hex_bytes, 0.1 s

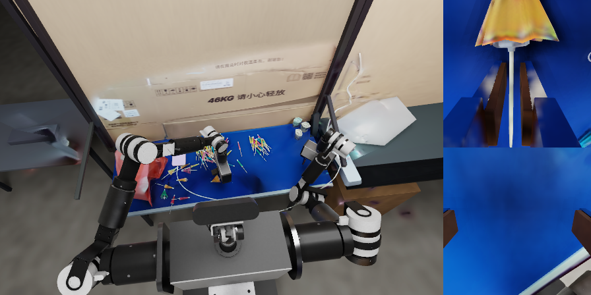R 419 1167 615, 2 100 2, 79 0 -62, 74. L -24 1199 577, 0 100 0, -28 0 96, 8. Camera 1218, -2 85 53, 100 3 0

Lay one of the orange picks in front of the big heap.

800800800800800800000800800800800800800D5C
